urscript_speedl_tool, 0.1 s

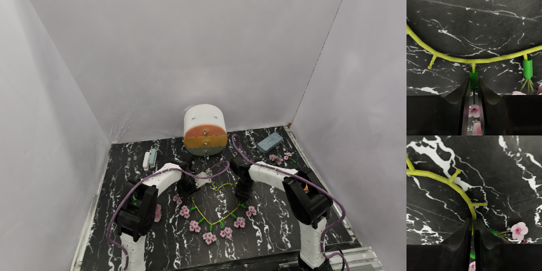R 158 877 422, 6 99 12, 91 0 -42, 5. L -104 862 437, 23 97 6, 29 -1 -96, 9. Camera 892, -2 72 70, 100 3 0

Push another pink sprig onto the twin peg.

speedl(in_tool([0.012, -0.012, -0.029, -0.10, 0.13, 0.05]), a=5) # right
rq_move(255) # right
speedl(in_tool([0.060, -0.016, 0.003, 0.03, 0.06, 0.01]), a=5) # left
rq_move(255) # left
